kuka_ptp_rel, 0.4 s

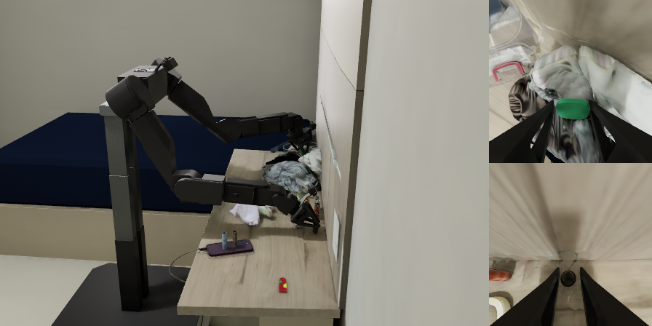R joints -34 5 7 -51 -8 -2 30, 657 -222 42, 82 0 -58, 0 -100 0, 31. L joints 51 -5 28 45 -20 14 -74, 610 405 99, 27 21 -94, 61 -80 -1, 54. Camera 561 -1765 824, -10 93 -34, 99 10 0

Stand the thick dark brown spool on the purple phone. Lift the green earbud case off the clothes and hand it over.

R: PTP_REL {A1 0.47, A2 0.22, A3 -0.11, A4 -3.18, A5 0.05, A6 -0.23, A7 2.87}
R: GRIP(0.0)
L: PTP_REL {A1 -0.76, A2 0.69, A3 -0.49, A4 3.29, A5 -0.37, A6 -0.36, A7 -1.21}
L: GRIP(35.4)
